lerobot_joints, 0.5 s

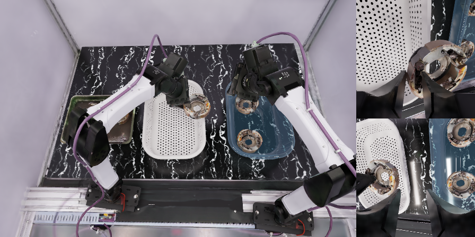R joints 31 90 96 -57 4 35, 329 -97 271, 57 25 -78, 0 -95 -31, 41. L joints -31 97 85 -50 4 -42, 322 71 179, 38 -30 -88, 9 -93 36, 26. Camera -161 -2 973, 47 10 -88, 13 -99 -4
{"right_j1.pos": 30.6, "right_j2.pos": 90.1, "right_j3.pos": 95.5, "right_j4.pos": -56.8, "right_j5.pos": 4.0, "right_j6.pos": 35.0, "right_grip.pos": 48, "left_j1.pos": -31.5, "left_j2.pos": 97.2, "left_j3.pos": 85.2, "left_j4.pos": -49.6, "left_j5.pos": 3.6, "left_j6.pos": -41.6, "left_grip.pos": 30}

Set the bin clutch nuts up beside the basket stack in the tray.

{"right_j1.pos": 26.5, "right_j2.pos": 88.6, "right_j3.pos": 90.0, "right_j4.pos": -60.6, "right_j5.pos": 3.5, "right_j6.pos": 27.6, "right_grip.pos": 48, "left_j1.pos": -29.3, "left_j2.pos": 91.6, "left_j3.pos": 81.9, "left_j4.pos": -47.3, "left_j5.pos": 3.7, "left_j6.pos": -42.6, "left_grip.pos": 0}
